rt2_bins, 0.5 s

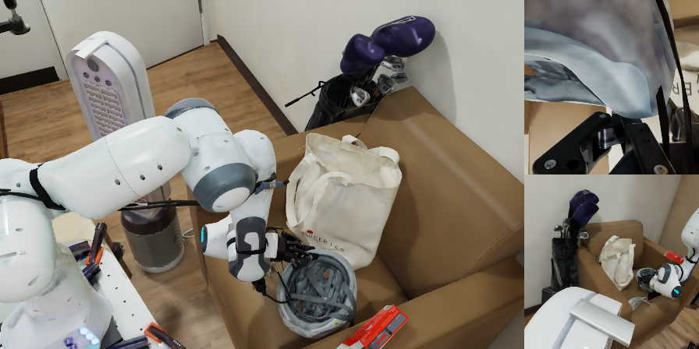R 617 -70 -94, 80 -37 -48, 33 93 -16, 27. Camera 35 -584 1050, 42 54 -73, 79 -61 0

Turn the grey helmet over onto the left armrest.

0 127 129 139 128 128 128 255
